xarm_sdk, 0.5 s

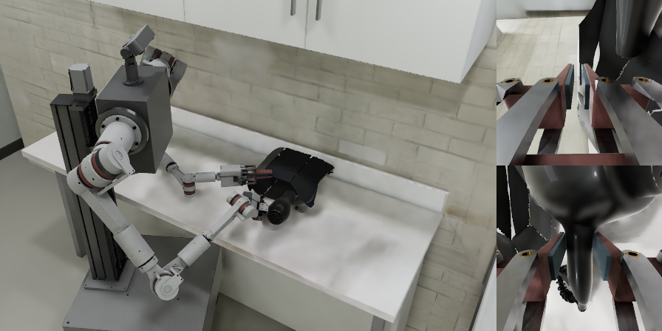R 441 20 45, 28 68 -68, -7 -69 -72, 32. L 448 146 125, 98 18 1, 1 3 -100, 9. Camera 539 -1497 1290, -9 82 -56, 99 10 0
right.set_servo_cartesian([440.8, 20.1, 44.7, -133.6, -8.2, -14.7])
right.set_gripper_position(348)
left.set_servo_cartesian([447.6, 146.2, 125.0, -89.2, 1.5, -79.8])
left.set_gripper_position(101)

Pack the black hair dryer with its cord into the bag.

right.set_servo_cartesian([440.7, 20.2, 44.6, -133.6, -8.2, -14.7])
right.set_gripper_position(0)
left.set_servo_cartesian([447.7, 145.8, 131.0, -89.3, 1.4, -79.9])
left.set_gripper_position(19)
